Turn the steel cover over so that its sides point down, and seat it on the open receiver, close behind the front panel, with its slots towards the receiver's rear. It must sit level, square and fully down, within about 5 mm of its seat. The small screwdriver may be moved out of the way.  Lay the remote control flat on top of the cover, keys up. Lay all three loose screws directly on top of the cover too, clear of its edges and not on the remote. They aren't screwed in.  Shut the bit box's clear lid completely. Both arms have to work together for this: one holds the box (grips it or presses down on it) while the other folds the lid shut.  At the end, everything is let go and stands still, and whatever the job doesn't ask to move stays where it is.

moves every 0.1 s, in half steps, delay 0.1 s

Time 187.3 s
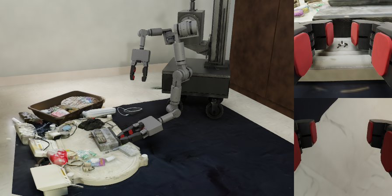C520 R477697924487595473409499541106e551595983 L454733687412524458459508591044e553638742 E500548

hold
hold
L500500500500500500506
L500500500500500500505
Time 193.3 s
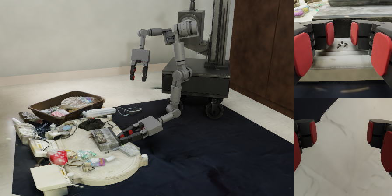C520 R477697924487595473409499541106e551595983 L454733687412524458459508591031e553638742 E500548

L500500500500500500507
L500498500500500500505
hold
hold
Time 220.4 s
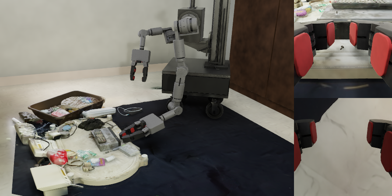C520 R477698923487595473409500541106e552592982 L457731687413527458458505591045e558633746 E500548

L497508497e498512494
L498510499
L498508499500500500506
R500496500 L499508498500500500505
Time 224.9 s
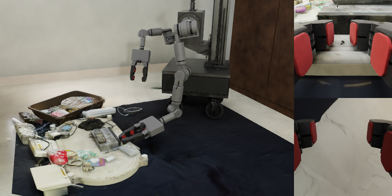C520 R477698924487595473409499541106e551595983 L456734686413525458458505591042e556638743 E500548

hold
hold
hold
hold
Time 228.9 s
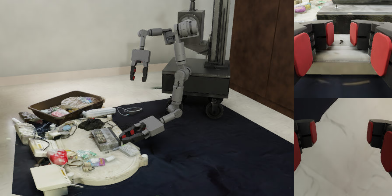C520 R477698924487595473409500541106e551595983 L457734687413525458458504591040e557638744 E500548

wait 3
L500494500
L498486501
L498488499
L498488499
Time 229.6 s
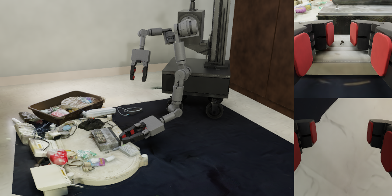C520 R476697924487595473409499541106e551594983 L457733687413525458458505591041e557637743 E500548

L499498498
L498502501
L498502501
L500504500
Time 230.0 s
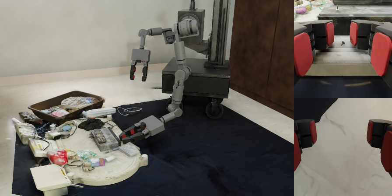C520 R476697924487595473409499541106e551594983 L457733687413526458458505591041e557637743 E500548

L499506498
hold
L500506500e498504501
L500506500
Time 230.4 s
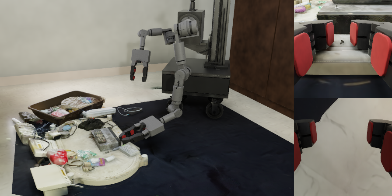C520 R477698924487595473409500541106e551595983 L457734687413525458458505591041e557637743 E500548

L500504500
L500504500
hold
hold
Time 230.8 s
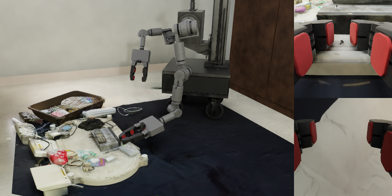C520 R477698924487595473409499541106e551594983 L456734687413525458458504591040e556637743 E500548

hold
hold
hold
L500500500500500500466
L500500500500500500466
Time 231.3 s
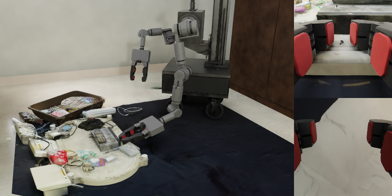C520 R477698924487595473409500541106e551594983 L456734687413525458458505591008e556637743 E500548

hold
hold
hold
L500500500
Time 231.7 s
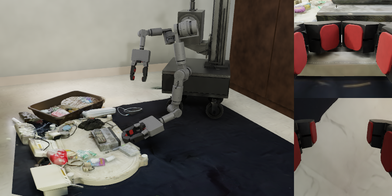C520 R477698924487595473409500541106e551594983 L456734687413525458458505591002e556636743 E500548

L500490500
L500478500
L500472500
L498472501
L500482500
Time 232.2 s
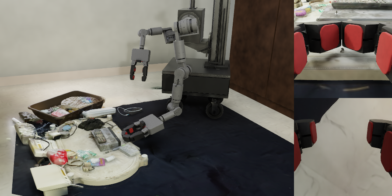C520 R476696923487595472409500541106e552592983 L456730687413526458458505591002e556633743 E500548

R500506500 L500494500
R500510500
R500508500
R500506500
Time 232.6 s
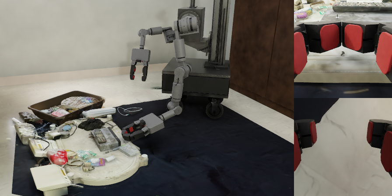C520 R477696923487595472409500541106e552591982 L456729687413526458458505591002e556632743 E500548

hold
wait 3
L504504501
L507510504
L507512504
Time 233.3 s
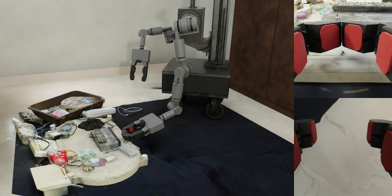C520 R477697923487595472409500541106e552591982 L457730687413526458458505591002e556632743 E500548

L507514502
L505512503
L502510501
R500496500 L500508500
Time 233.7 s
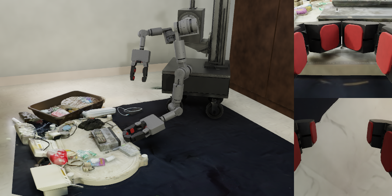C520 R477698923487595473409500541106e552593982 L458732688413526458458505591002e557634743 E500548

R500496500 L500508500
L500508500
L500506500
R500496500 L498504499
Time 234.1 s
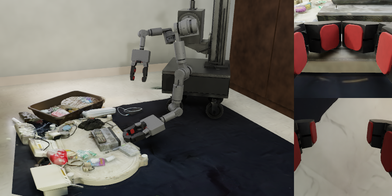C520 R477698923487595473409500541106e551594983 L458734688413526458458504591002e556636743 E500548

L495504497
L495502497
L495502497
L495500495
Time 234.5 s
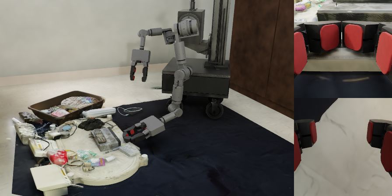C520 R477698924487595473409499541106e551594983 L458734688413526458458505591002e556637743 E500548

L495500495
L495500497
L493502498
L493500498
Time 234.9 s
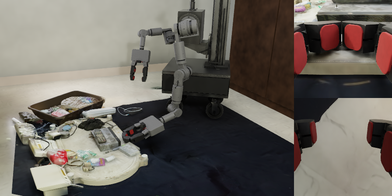C520 R477698924487595473409499541106e551594983 L456734687413526458458505591002e556636743 E500548

L495500497
L495502495
L495502495
hold
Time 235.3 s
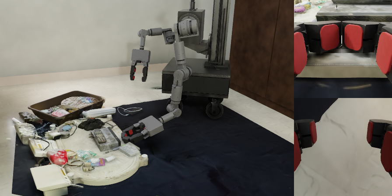C520 R477698924487595473409499541106e551594983 L455734686413526458458505591002e555636742 E500548

hold
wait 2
L501494502
L501488502
L505492505
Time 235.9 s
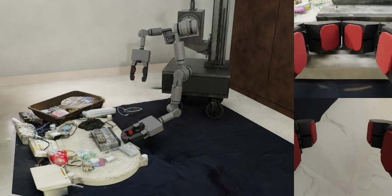C520 R477697924487595473409499541106e551594983 L455733686413526458458505591002e555636742 E500548

L513494509
L510502508
L508506506
L505508503
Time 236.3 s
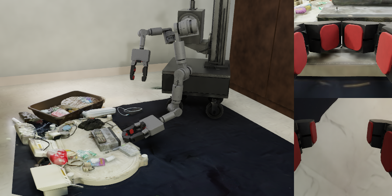C520 R476697924487595473409499541106e551593983 L457733687413526458458505591002e556636743 E500548

L502508499
L500506500
R502504499 L500508500
L496504499
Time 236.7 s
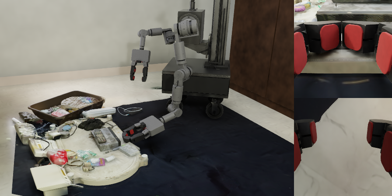C520 R477698924487595473409500541106e551594983 L457734688413526458458505591002e556637743 E500548

L493502498
L493502496
L491502496
L490502494
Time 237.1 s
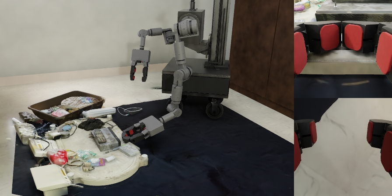C520 R477698923487595473409500541106e551594983 L456735687413526458458505591002e555637742 E500548

L490502494
L491502496
L491502496
L498498499
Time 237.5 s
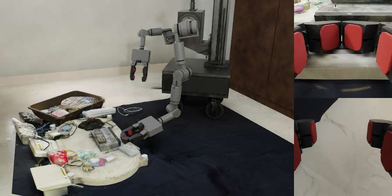C520 R477698924487595473409499541106e551594983 L454735686413526458458505591002e554637742 E500548

L504492501
L507488504499500502500
R500496500 L510484506497500505500
L509490504496500507539e516518500
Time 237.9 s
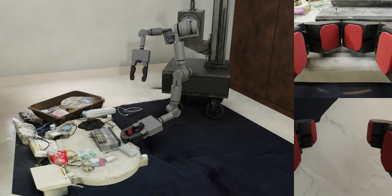C520 R477697924487595473409499541106e551595983 L454732686413524458458505591002e554637742 E500548

L507496504496500507539e516526500
R500504500 L507502502497500505506
L502502499
L500508500
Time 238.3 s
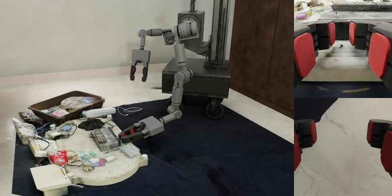C520 R477698924487595473409500541106e551596984 L456732687412520458458505590036e556640742 E500548

R500494500 L500508500
R500494500 L498508501501500502510
R500494500 L498506499
L500508500
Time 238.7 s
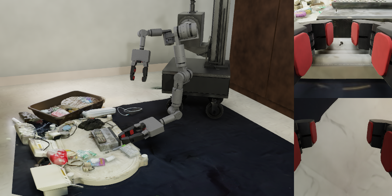C520 R477698924487595473409499541106e551597984 L456733687412520458458505590035e556642743 E500548

L500508500
L500506500500500500507
L500504500
L500506500
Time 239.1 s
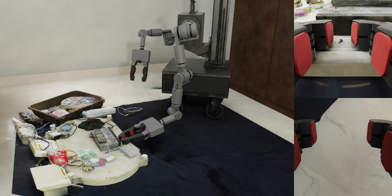C520 R477698924487595473409499541106e551598984 L456734687412521458458505590035e555643743 E500548

L500506500
L500504500
hold
hold
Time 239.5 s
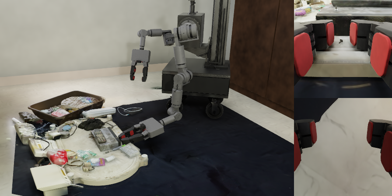C520 R477698924487595473409499541106e550598984 L455734687412520457457505590039e555644743 E500548

hold
hold
hold
hold
